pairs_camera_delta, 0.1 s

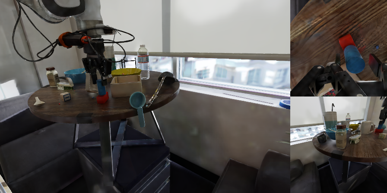R -178 -55 603, 5 93 37, -83 -17 54, 53. Camera 241, -5 -93 -37

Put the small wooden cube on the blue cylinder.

position x=+0 y=-12 z=-5 rotation rx=-0.1 ry=+0.1 rz=-0.1 grip=+1
